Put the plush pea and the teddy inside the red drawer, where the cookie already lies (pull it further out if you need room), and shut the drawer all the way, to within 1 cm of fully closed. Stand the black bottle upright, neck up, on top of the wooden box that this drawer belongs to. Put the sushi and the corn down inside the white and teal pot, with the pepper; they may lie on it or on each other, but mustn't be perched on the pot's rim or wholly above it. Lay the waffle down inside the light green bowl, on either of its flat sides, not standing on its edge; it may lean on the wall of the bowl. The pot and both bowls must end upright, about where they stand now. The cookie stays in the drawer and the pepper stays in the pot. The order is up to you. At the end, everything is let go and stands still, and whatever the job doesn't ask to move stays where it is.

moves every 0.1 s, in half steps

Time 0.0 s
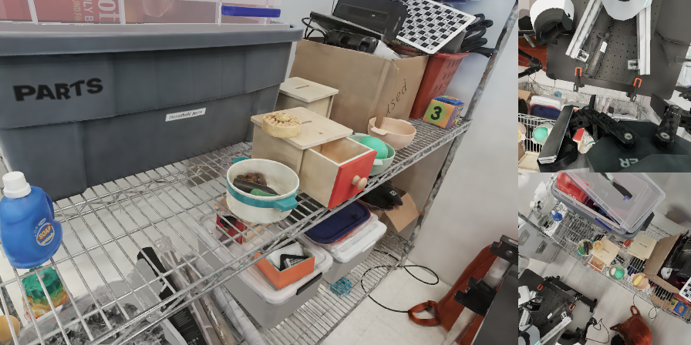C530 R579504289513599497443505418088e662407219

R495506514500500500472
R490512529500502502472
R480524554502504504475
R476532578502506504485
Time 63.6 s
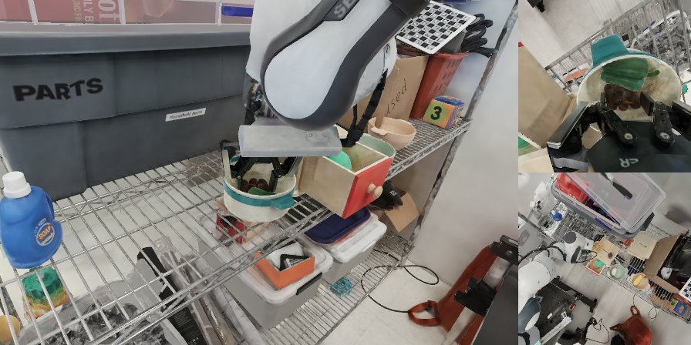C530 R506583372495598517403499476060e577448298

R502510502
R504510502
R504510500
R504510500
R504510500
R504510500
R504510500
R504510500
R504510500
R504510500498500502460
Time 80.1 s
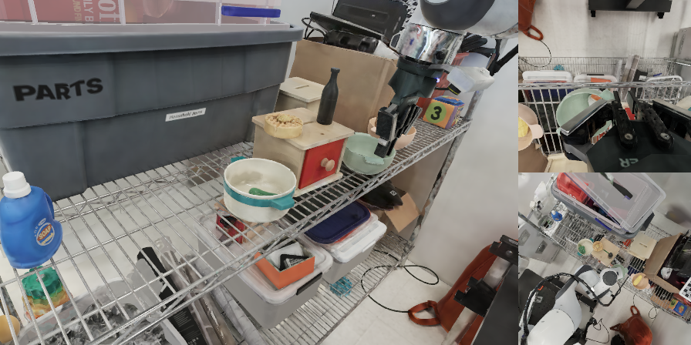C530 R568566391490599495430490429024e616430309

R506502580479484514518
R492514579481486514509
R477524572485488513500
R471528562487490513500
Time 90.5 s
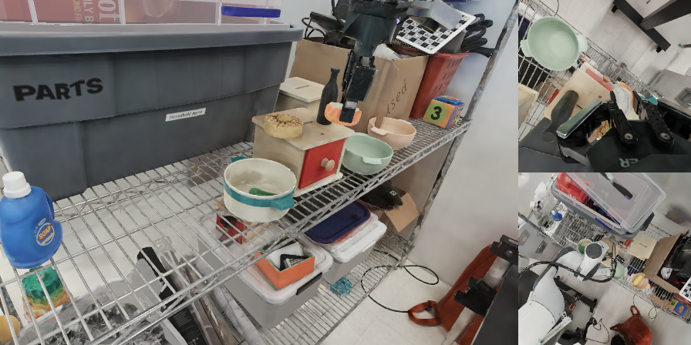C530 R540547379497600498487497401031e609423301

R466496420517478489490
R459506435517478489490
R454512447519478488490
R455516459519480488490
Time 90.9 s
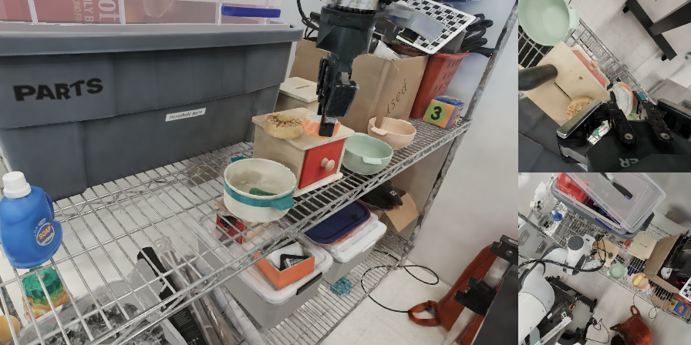C530 R530550370501600506502506400031e603422297

R450526474517480487490
R445536488517482487490
R440542501515482487490
R433546515515482489490
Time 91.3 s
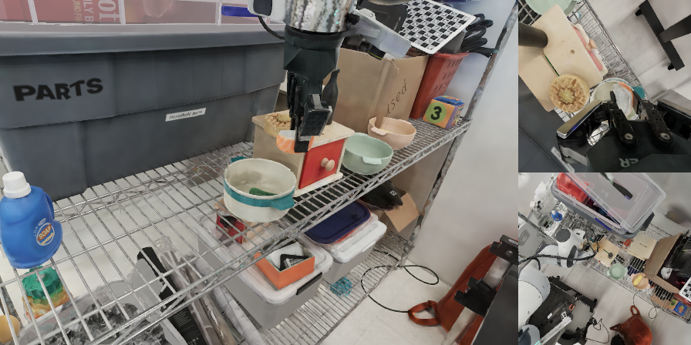C530 R520556366505599514517513402031e596426297

R432548525515484489490
R436546533513486491490
R448538534511490491490
R458530533511494491490
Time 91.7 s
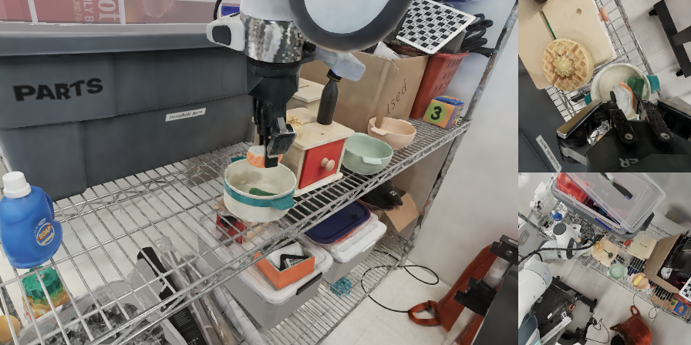C530 R509564368506598520528517406031e588435299

R478512528507498491490
R494500523506502494490
R506502522504504494490
R514508523504506494490
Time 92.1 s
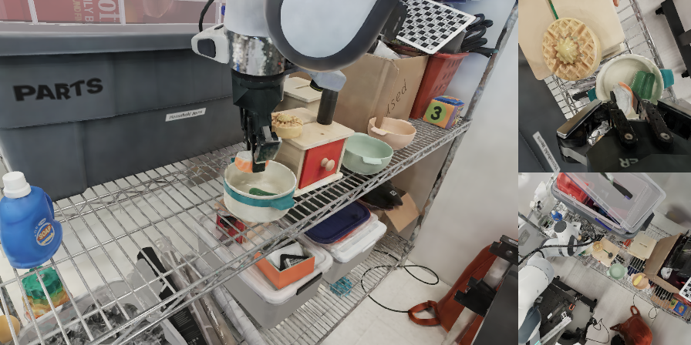C530 R506567370506597522530519406031e585440300

R516524523504506494490
R514538523504504494490
R510542523502504496490
R508540521502504496490
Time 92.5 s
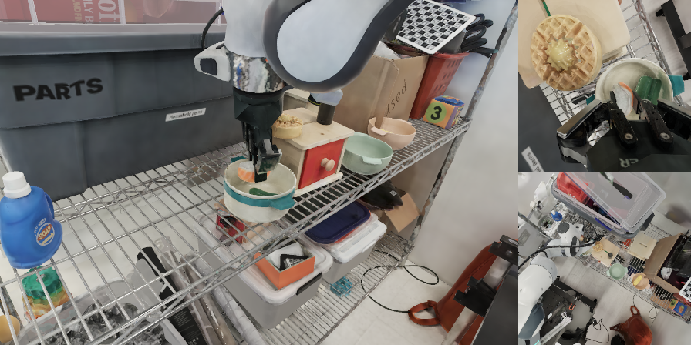C530 R507574372508597521530518406031e583445302

R504526520
R504516520
R503510518
R505506518
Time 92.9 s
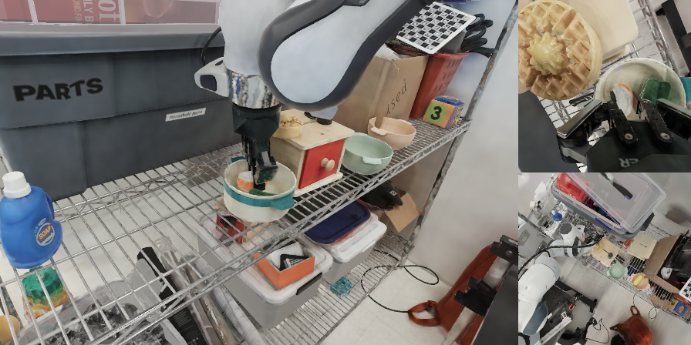C530 R507579373509597521529517406031e582449303

R505506516
R505500514
R507500513
R507502513
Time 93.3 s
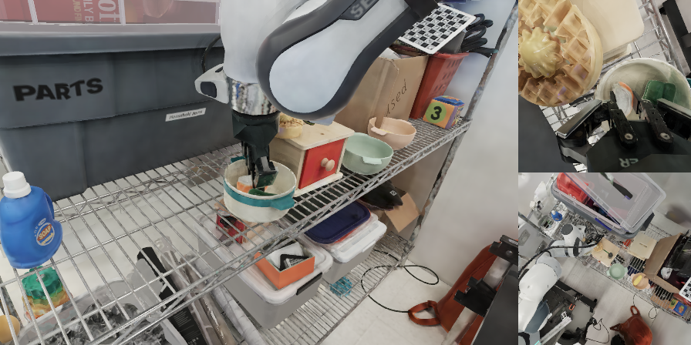C530 R507582374509597521529518406031e581451304

R509502513
R509498511
R507494512
R507488510
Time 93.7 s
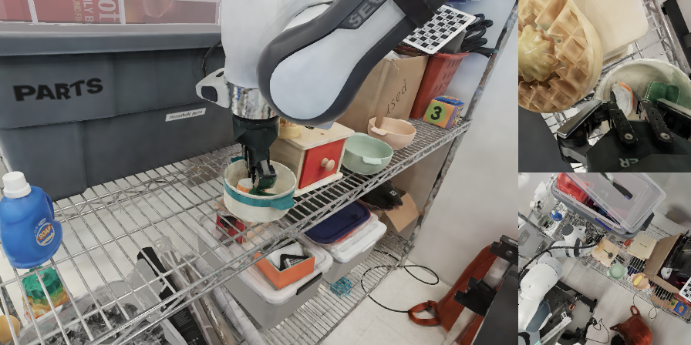C530 R507583374509597521529518406031e581452304

R507488510
R507488510504502498514
R507488510504502498509
R507490508504502500509
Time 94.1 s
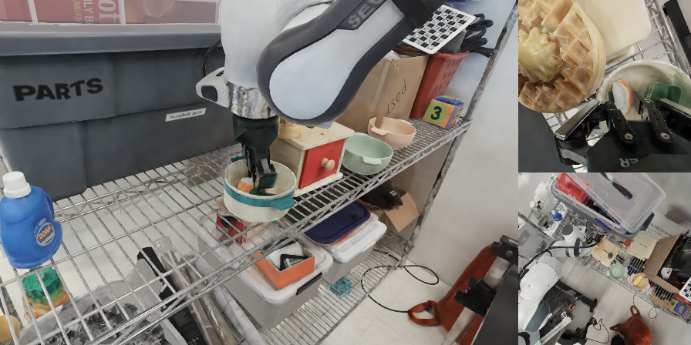C530 R507583375509597522529518406038e581452304

R506490504
R504492500
R506492498
R504492496
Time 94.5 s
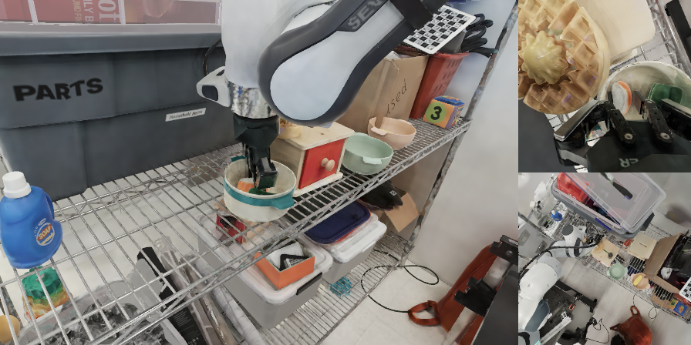C530 R507582376509597523529519406040e581452304

R504492496
R506494494
R506496494
R506498494
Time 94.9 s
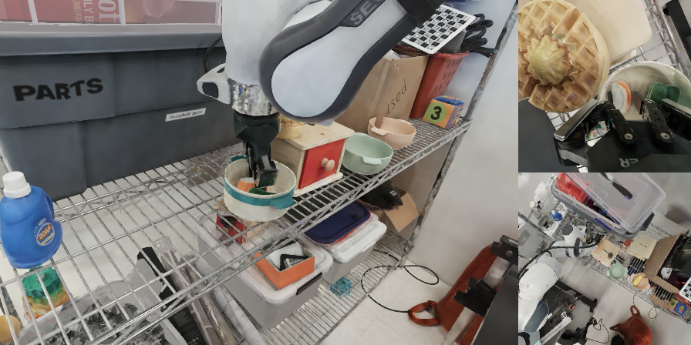C530 R508581376509597523528520406040e581451303

R504500496
hold
hold
hold
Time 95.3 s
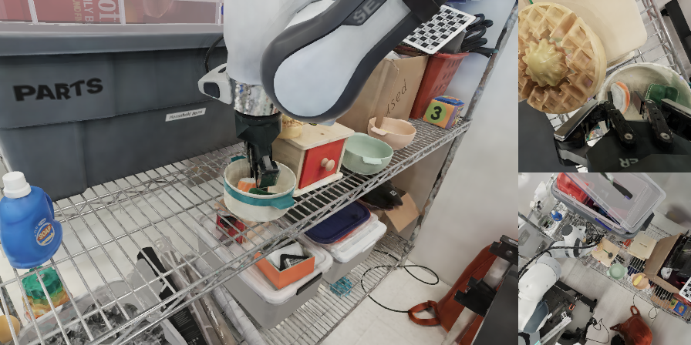C530 R508581375509597523529520406040e581450303

hold
R500490494
R501476488
R500456480
R500440474
R502424468498510502500
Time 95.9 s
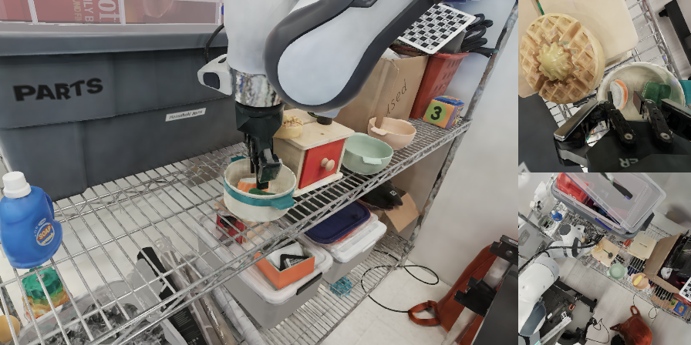C530 R508576374509597524528521406040e582446302

R503414462496520504500
R509404455494534506500
R512398453492544507500
R515410459493550509500
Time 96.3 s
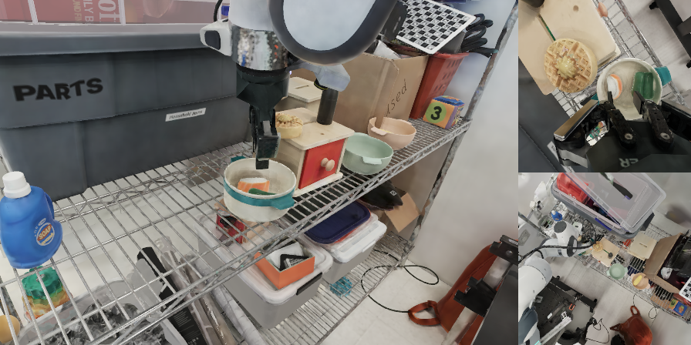C530 R507563370507597522512521403040e585437298

R517424465493552509500
R518446475492554507500
R519462483492554507500
R517472491492554507540
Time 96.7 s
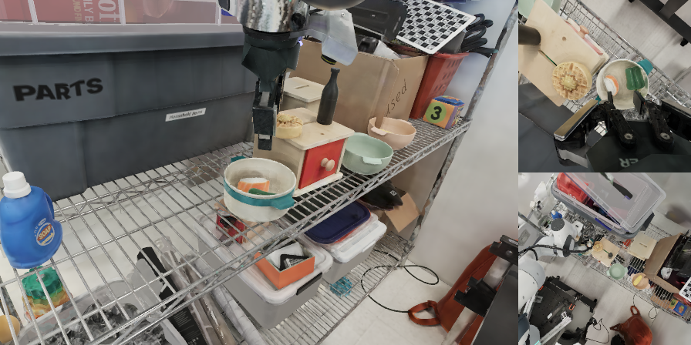C530 R509554367507598518484519403041e587430294

R516478497492554507540
R516482501492554507540
R514482503492554507536
R513484507492554507527
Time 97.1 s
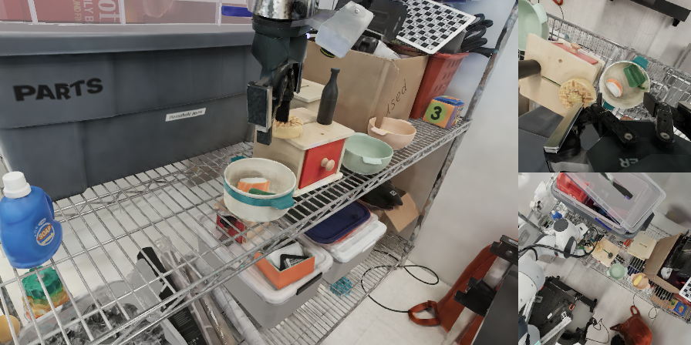C530 R512552368506599514457516411074e589429294

R511484509490554507518
R509484513490554507509
R508484519490554507500
R506484528492554507500
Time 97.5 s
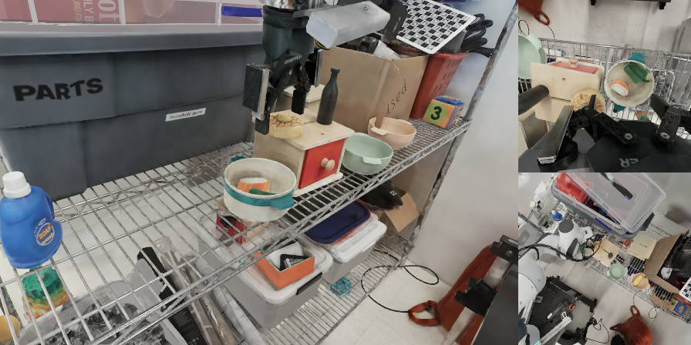C530 R514550371505599510433511426088e589428294

R506484532490554507500
R505486538490554505500
R505488542490554505500
R502492550490554505500
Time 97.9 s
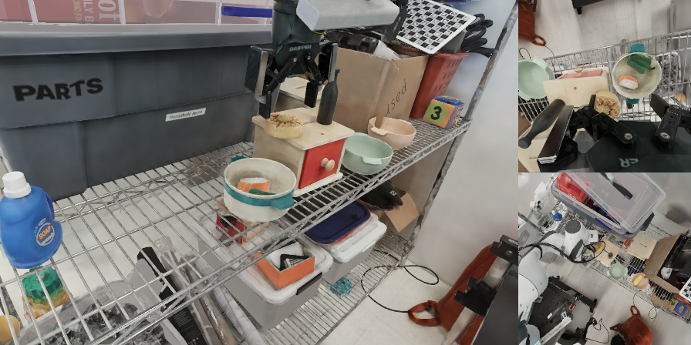C530 R517547376504600507415507448088e590428295

R500498554488552505500
R495504544490538505500
R493508541490530505500
R491510535490526503500
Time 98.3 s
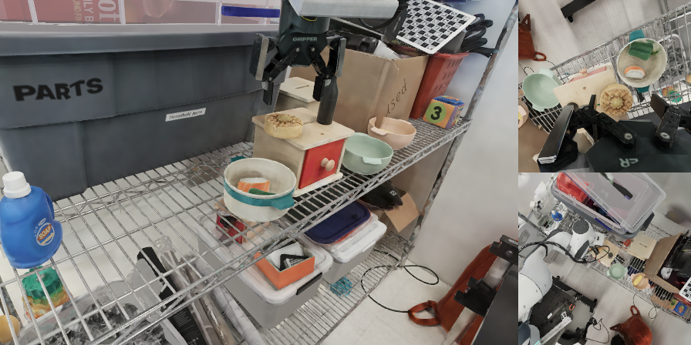C530 R519545382502600505406504466088e590430297

R490510531490524503500
R488508529492520503500
R488508527492518503500
R487510519492512501500
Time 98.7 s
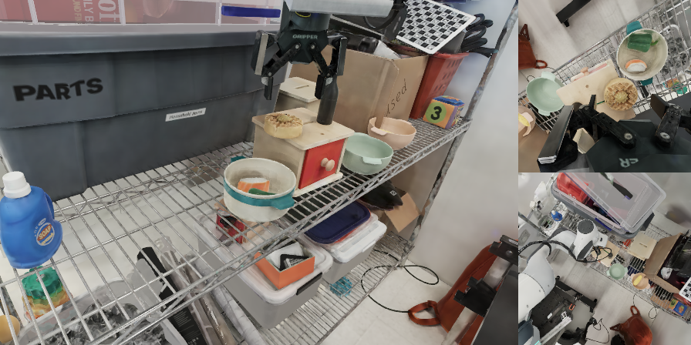C530 R519545385502600504403503476088e590432298

R489510519492510501500
R490510521492510501500
R492510521492512503500
R491510517492508503500
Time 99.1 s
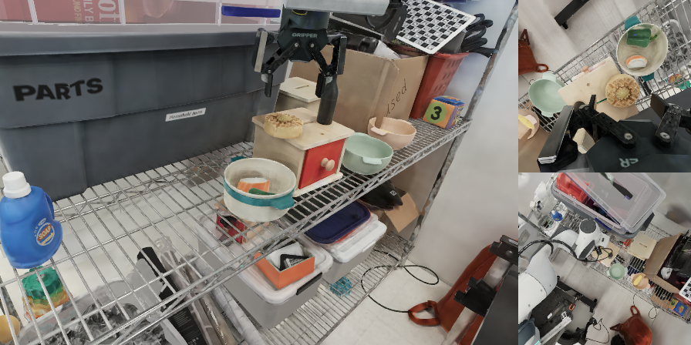C530 R520545388501600504402502482088e589433299

R491510513492506501500
R488510507492502501500
R486510505492500501500
R486510503492500501500
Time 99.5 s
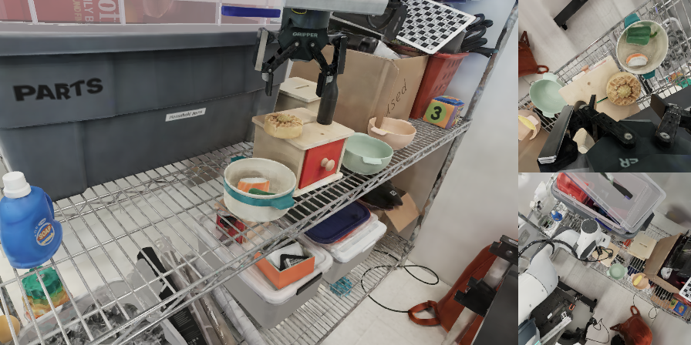C530 R520545388502600503401502483088e589434300

R488510503492500501500
R486508505
R487502509
R489496509
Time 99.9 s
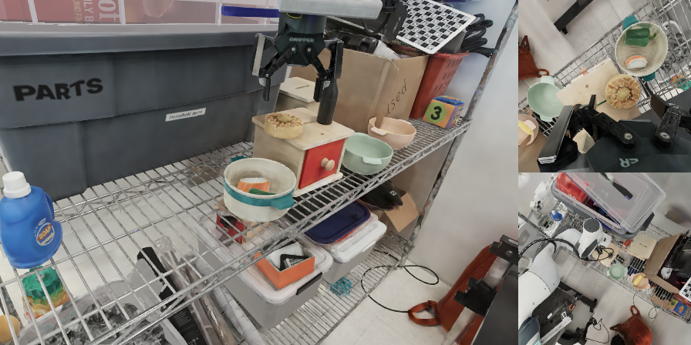C530 R519547388502600500401502484088e588437301

R494494504
R498494502
R500496498
R502498496
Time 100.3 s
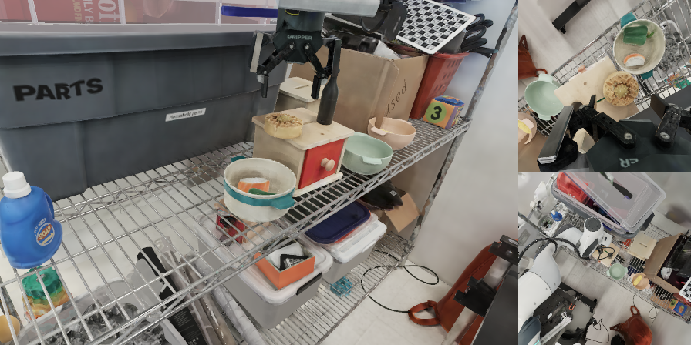C530 R518546389501600500401501484088e588438302

R502498496
R504500496
R504500496
R504500496
R504500498
R504500496
R504500496
R504498498
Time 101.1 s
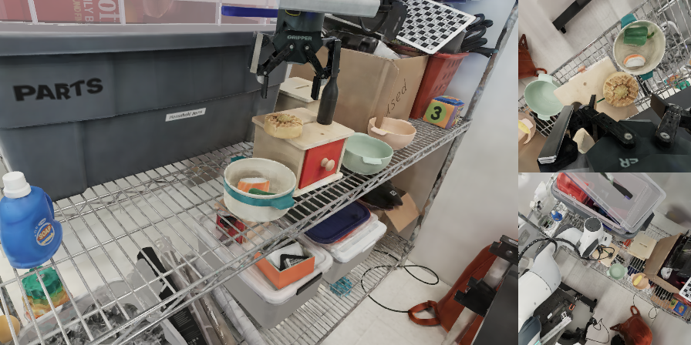C530 R518546389501600499401501483088e588438302

R502498498
R502496500
R502496500
R502496500
R498508502
R494522506
R493538509
R491548511
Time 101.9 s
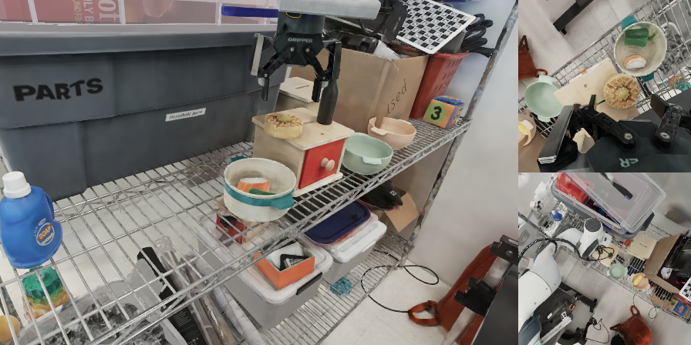C530 R518548388502600499401501483088e588438302

R489546513
R487546515
R487542517
R485540519
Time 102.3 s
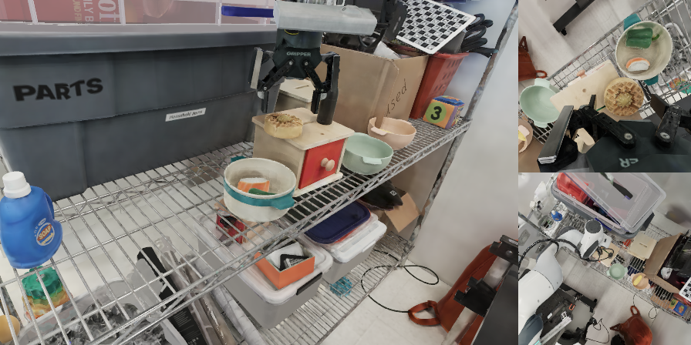C530 R519553388502600498401502483088e588440303

R485536519
R485534519
R485532519
R485526519
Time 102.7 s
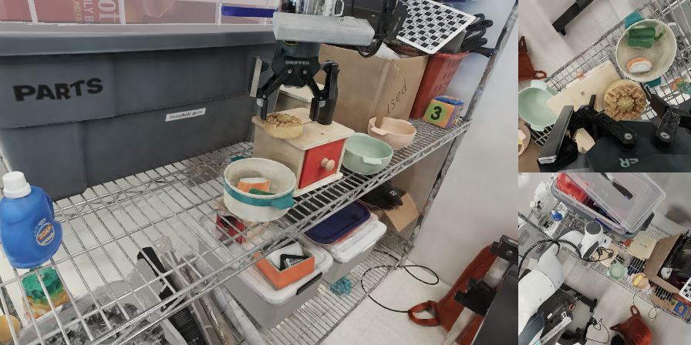C530 R519556388502600498401502483088e587442303

R487526519
R487526519
R487522519
R487520519
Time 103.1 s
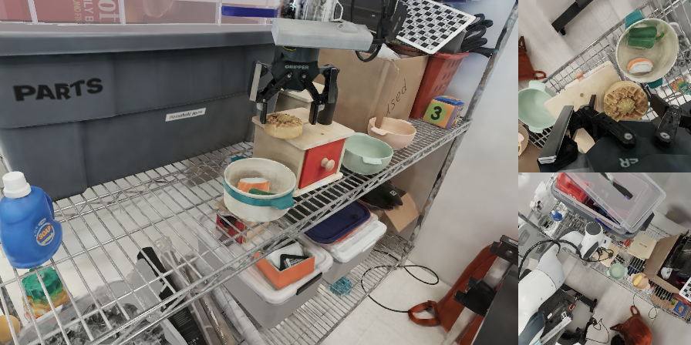C530 R519558388502600498401502483088e587442304

R487516519
R487514519
R489512517
R491510515
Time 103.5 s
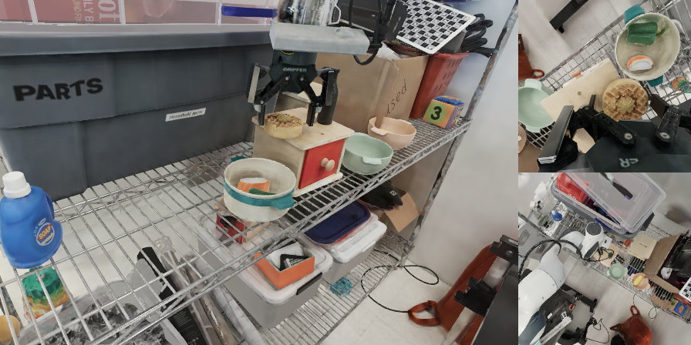C530 R518559389501600499401501483088e586444304

R495506508502500500460
R496502504502500500460
R498498500500500500460
R500496498500500500460
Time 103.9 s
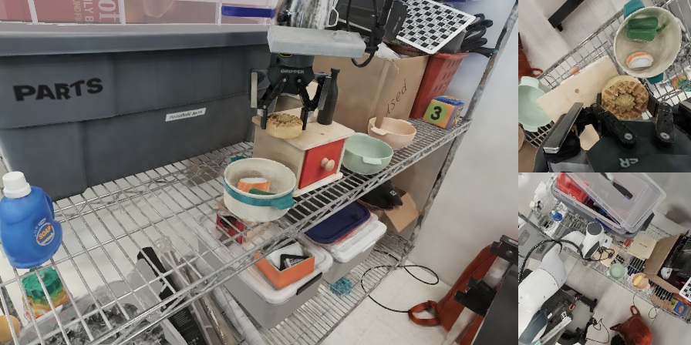C530 R517560390501600500401501483071e586445305

R502498496500500500460
R502498496500500500460
R502498496500500500460
R502498496
R502498496
R502498496
R504498496
R504498498
R504498498
R504498498
R502498496
R502498496
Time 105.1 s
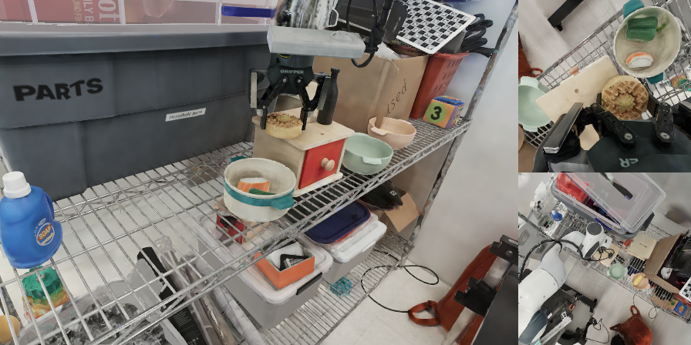C530 R517560390501600500401501484071e586445305

R502496496
R502496498
hold
hold
